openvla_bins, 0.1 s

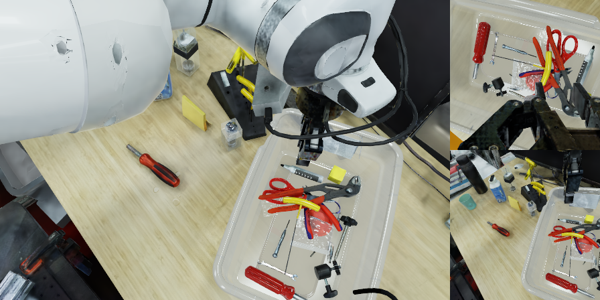R 139 3 656, -4 63 77, 18 -76 63, 36. Camera 813, 0 -46 -89

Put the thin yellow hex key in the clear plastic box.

done
